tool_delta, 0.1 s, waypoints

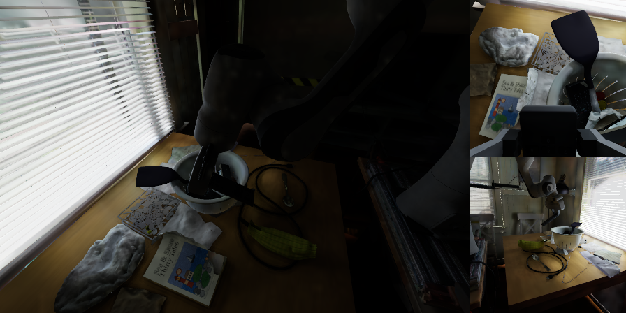R -72 326 336, -30 95 5, 13 -1 99, 44. Camera 607, 1 63 77, 100 -1 0

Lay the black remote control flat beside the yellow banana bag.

R464462498500499501489
